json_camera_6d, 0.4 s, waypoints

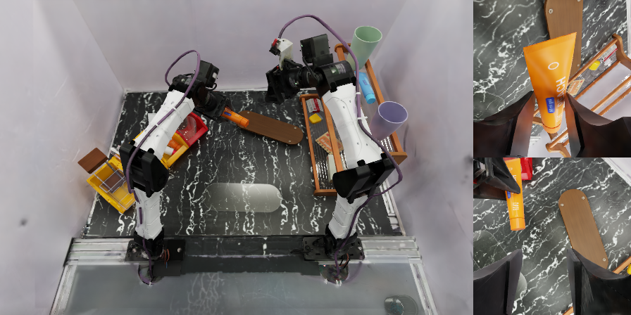R 113 -204 815, -63 -13 77, 66 -61 44, 51. L -38 -158 927, 25 5 97, 46 -89 -7, 30. Camera 947, -2 -50 -86
{"right": {"position": [0.113, -0.204, 0.815], "rotation": [-0.413, -0.780, -0.470, 0.660, -0.612, 0.437], "gripper": 0.051}, "left": {"position": [-0.038, -0.158, 0.927], "rotation": [-0.855, -0.459, 0.241, 0.456, -0.887, -0.074], "gripper": 0.030}}

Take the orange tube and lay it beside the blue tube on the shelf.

{"right": {"position": [0.055, -0.182, 0.850], "rotation": [-0.446, -0.777, -0.445, 0.559, -0.630, 0.539], "gripper": 0.051}, "left": {"position": [-0.005, -0.173, 0.917], "rotation": [-0.834, -0.463, 0.301, 0.432, -0.886, -0.168], "gripper": 0.000}}
